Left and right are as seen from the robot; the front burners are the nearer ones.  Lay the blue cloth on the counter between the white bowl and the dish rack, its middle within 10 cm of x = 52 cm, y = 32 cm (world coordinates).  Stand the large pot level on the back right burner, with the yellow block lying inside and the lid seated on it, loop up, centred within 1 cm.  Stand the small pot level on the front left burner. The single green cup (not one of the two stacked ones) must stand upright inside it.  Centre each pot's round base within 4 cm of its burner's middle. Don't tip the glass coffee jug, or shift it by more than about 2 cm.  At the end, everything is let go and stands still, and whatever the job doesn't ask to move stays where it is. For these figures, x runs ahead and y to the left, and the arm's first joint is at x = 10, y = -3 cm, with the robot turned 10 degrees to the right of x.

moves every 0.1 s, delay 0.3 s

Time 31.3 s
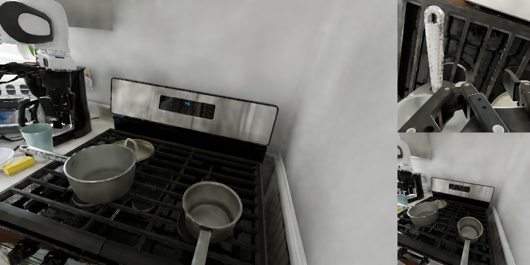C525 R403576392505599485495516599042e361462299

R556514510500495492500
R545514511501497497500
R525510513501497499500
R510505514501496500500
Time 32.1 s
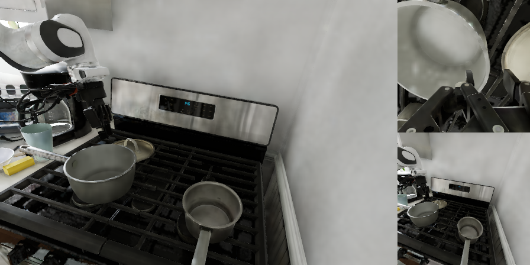C525 R436581390530593480494523597042e369466307

R495501510501496501500
R496501507500497501500
R497501504
R499501502
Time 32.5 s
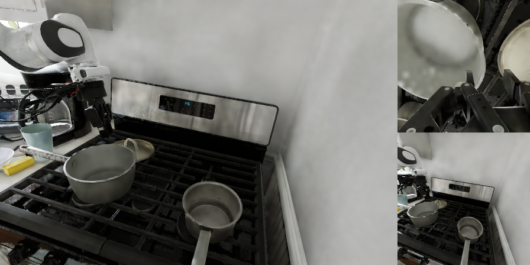C525 R436581392530594482492521597042e369466307

hold
hold
hold
hold
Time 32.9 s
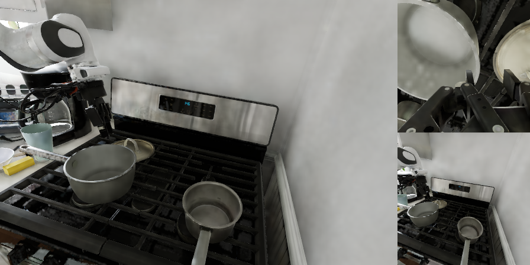C525 R435581394530594483490521597042e369466308

hold
R504510497
R510519495
R513528494
R516533493
R515531493
R513527493
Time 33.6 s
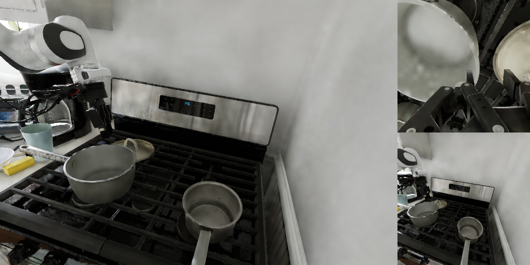C525 R436583394530594482490521597042e371467309

R510520494
R507515495
R506510496
R505507496
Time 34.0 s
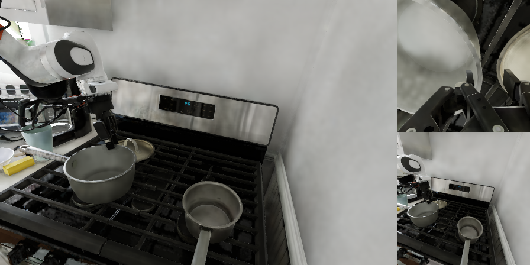C525 R440592392528594482490521597042e374469313

R504505496
R504504496
R504503496501500498460
R504502496501500498460
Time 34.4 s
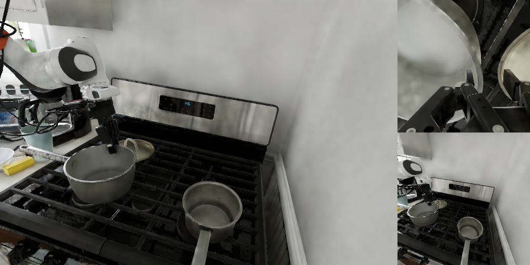C525 R441596392528594482489522597042e376470314

R503502496501500498461
R503501496501500498470
R501501497501500498479
R500501498501500498488
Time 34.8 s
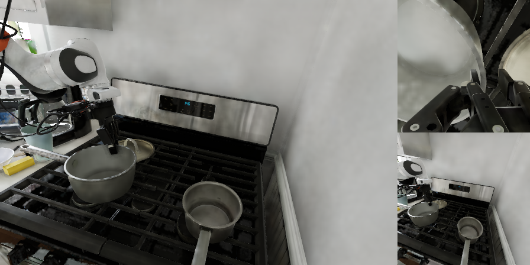C525 R441596392528594482489521597026e376470314

R500501498500500498493
R499501497500500498493
R499501497500500499493
R499501497
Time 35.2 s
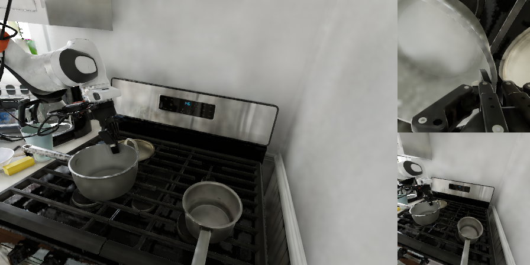C525 R442596392529594483489521597007e376470314

R499501497
R499501497
R499501497
R498490496
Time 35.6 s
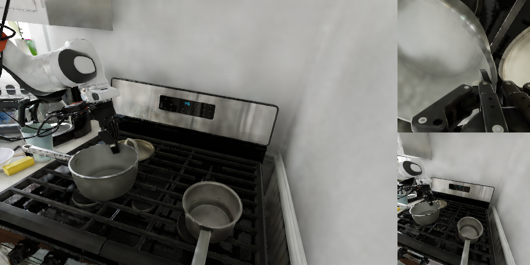C525 R442596392530594484489520597007e376470314

R498478496499499500493
R500459496499498500493
R502440496499496500493
R514429501499495501493
R525423505499494501493
R530433508499494501493
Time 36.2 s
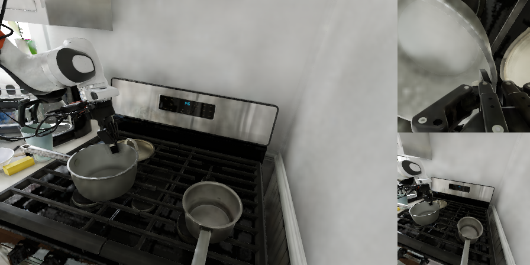C525 R442595391530594484489520597007e375469313

R531446510499495501493
R522463509499496501493
R513473508498497502493
R506478508498497502493
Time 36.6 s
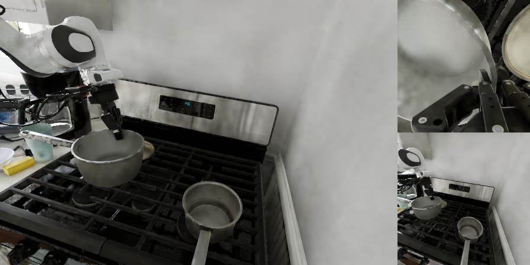C525 R447581391532594485486520597007e372467308

R504480509498497502493
R504479509498497502493
R504479509499497502493
R504479509
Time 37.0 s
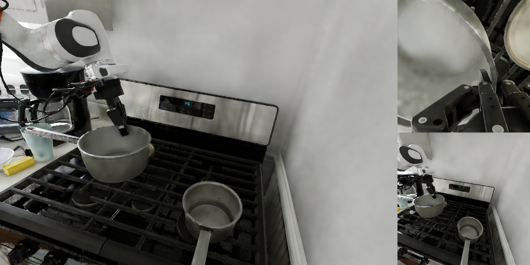C525 R451578391532594485485520597007e373467308

R503484508
R501490504
R500496502
hold
